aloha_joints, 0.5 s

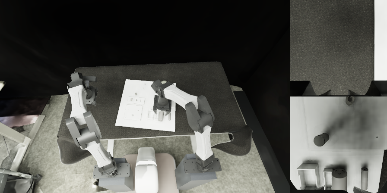R joints 29 116 88 -57 2 39, 314 -54 48, 9 1 -100, -18 -98 -3, 58. L joints 19 103 90 -57 10 26, 359 365 139, 37 -5 -93, -14 -99 0, 33. Camera -164 48 996, 55 -1 -84, -5 -100 -3
[0.331, 1.801, 1.573, -1.002, 0.170, 0.448, 0.45, 0.499, 2.031, 1.541, -0.991, 0.033, 0.678, 0.78]

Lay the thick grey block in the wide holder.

[0.331, 1.801, 1.573, -1.002, 0.170, 0.449, 0.45, 0.503, 2.064, 1.545, -0.994, 0.033, 0.684, 0.78]
